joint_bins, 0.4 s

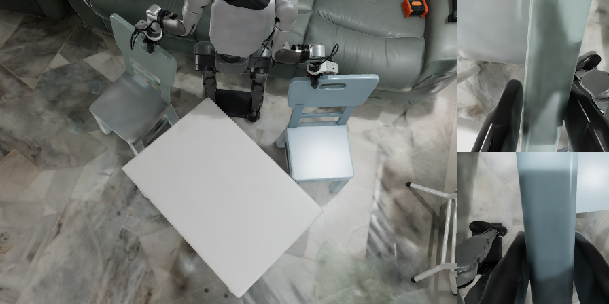R joints 18 -3 -75 -3 38 74 -31, -41 -326 633, -14 -22 -96, -98 -7 16, 29. L joints 5 11 55 23 -11 70 6, 39 366 643, -6 19 -98, 85 -50 -15, 26. Camera -900 -3 2115, 33 0 -94, 10 -99 3

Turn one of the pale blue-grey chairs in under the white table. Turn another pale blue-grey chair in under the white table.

98 127 93 135 132 129 97 0 94 129 191 151 126 121 177 0
